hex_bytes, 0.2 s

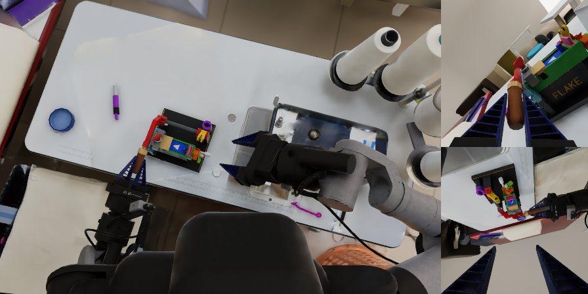R 22 875 144, -68 70 22, -45 -17 -87, 63. L -222 1035 151, 33 -1 94, 66 72 -23, 26. Camera 1159, 0 98 18, 100 0 0

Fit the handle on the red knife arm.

8008008008008008006308057FC7FF80680A806A66
